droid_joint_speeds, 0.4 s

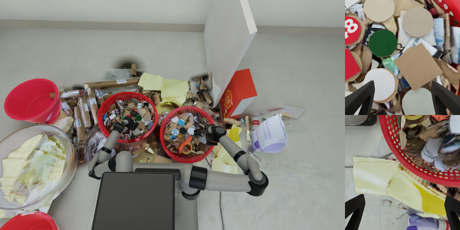R joints -80 94 -85 -129 2 24 -65, 295 -303 408, 1 0 -100, 100 1 1, 89. L joints -1 48 -7 -120 24 57 -23, 488 226 236, 48 -32 -82, -56 -83 -1, 61. Camera -131 -49 1504, 48 -1 -88, 0 -100 2

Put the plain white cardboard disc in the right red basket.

[0.00, 0.00, 0.00, 0.00, 0.00, 0.00, 0.00, 0.01, -0.05, 0.00, -0.02, 0.34, -0.11, -0.27, -0.18, 0.32]
